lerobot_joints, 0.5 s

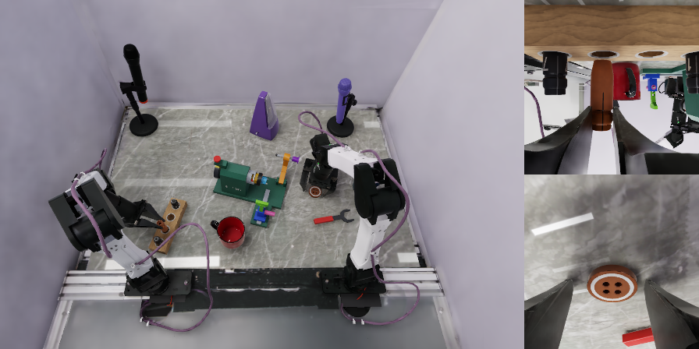R joints 13 112 70 -41 3 29, 337 -223 15, 15 -3 -99, -28 -96 -1, 75. L joints 33 100 55 -77 25 -35, 172 317 88, -16 -62 -77, 97 -25 0, 22. Camera -165 17 978, 51 -4 -86, -2 -100 3
{"right_j1.pos": 13.1, "right_j2.pos": 112.1, "right_j3.pos": 70.4, "right_j4.pos": -41.5, "right_j5.pos": 3.4, "right_j6.pos": 29.1, "right_grip.pos": 85, "left_j1.pos": 33.2, "left_j2.pos": 99.9, "left_j3.pos": 55.4, "left_j4.pos": -77.3, "left_j5.pos": 24.9, "left_j6.pos": -34.9, "left_grip.pos": 25}

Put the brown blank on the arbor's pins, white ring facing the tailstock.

{"right_j1.pos": 12.8, "right_j2.pos": 111.9, "right_j3.pos": 69.8, "right_j4.pos": -40.8, "right_j5.pos": 3.4, "right_j6.pos": 28.7, "right_grip.pos": 85, "left_j1.pos": 32.9, "left_j2.pos": 101.9, "left_j3.pos": 54.9, "left_j4.pos": -75.2, "left_j5.pos": 24.8, "left_j6.pos": -35.3, "left_grip.pos": 0}
